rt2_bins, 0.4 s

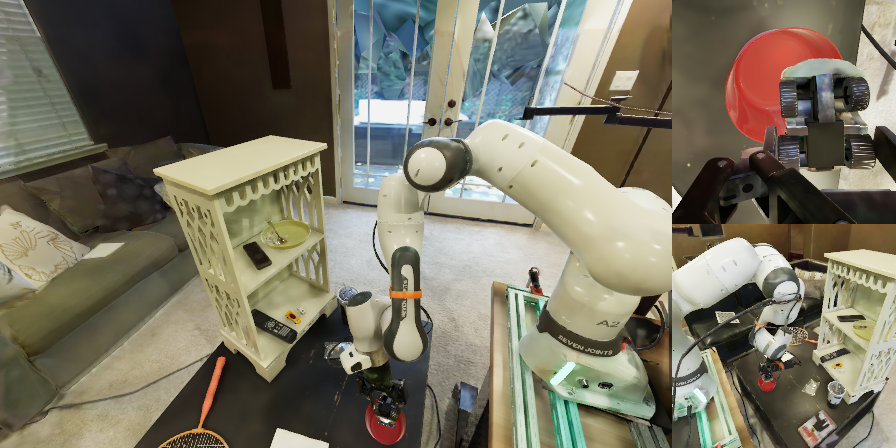R 333 149 121, -32 21 -93, -95 -5 32, 68. Camera 255 544 967, 40 -76 -52, -89 -44 -4

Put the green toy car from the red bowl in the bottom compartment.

0 159 108 134 100 127 82 170
